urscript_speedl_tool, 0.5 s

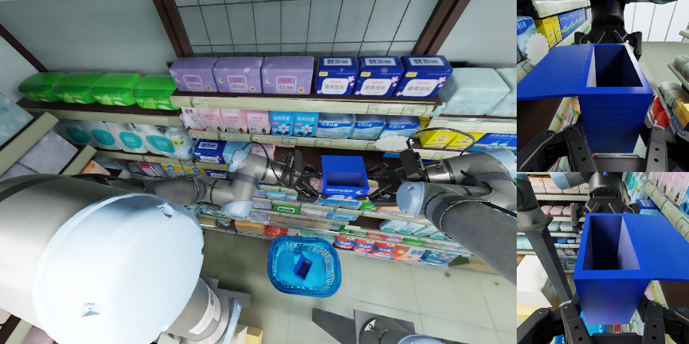R 261 572 293, -84 53 12, 14 0 99, 63. L 166 576 306, 91 39 -13, -14 0 -99, 63. Camera 765, -8 83 55, 100 10 0

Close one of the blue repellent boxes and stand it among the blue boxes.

speedl(in_tool([0.000, 0.000, 0.000, 0.00, 0.00, 0.00]), a=5) # right
rq_move(0) # right
speedl(in_tool([0.000, 0.000, 0.000, 0.00, 0.00, 0.00]), a=5) # left
rq_move(187) # left
